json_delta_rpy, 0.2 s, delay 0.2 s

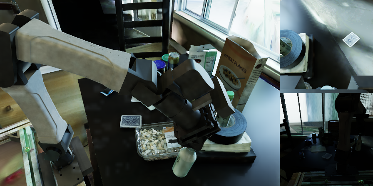R 319 -238 213, 55 -42 -72, -60 -80 1, 23. Camera 56 -397 634, 39 64 -66, 84 -54 -2

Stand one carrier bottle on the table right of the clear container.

{"arm": {"position": {"x": 0.2, "y": 0.1, "z": -19.3}, "grip": 0.00}}
